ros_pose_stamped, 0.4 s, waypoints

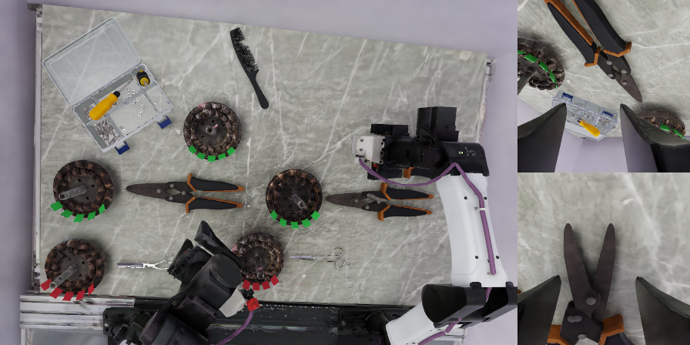R 464 -271 30, 1 35 -94, 100 3 2, 73. L 273 160 170, 23 -11 -97, -77 59 -25, 52. Camera 477 96 804, -10 -8 -99, 5 -100 8
right_pose: {position: {x: 0.4645, y: -0.2715, z: 0.0303}, orientation: {x: -0.686, y: -0.706, z: -0.129, w: 0.119}}
right_gripper: {position: 0.0725}
left_pose: {position: {x: 0.2733, y: 0.1596, z: 0.1704}, orientation: {x: -0.443, y: 0.887, z: -0.103, w: 0.077}}
left_gripper: {position: 0.0522}

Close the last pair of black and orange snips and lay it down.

right_pose: {position: {x: 0.4587, y: -0.2712, z: 0.0142}, orientation: {x: -0.687, y: -0.705, z: -0.121, w: 0.125}}
right_gripper: {position: 0.0734}
left_pose: {position: {x: 0.2734, y: 0.1596, z: 0.1705}, orientation: {x: -0.443, y: 0.887, z: -0.104, w: 0.078}}
left_gripper: {position: 0.0519}
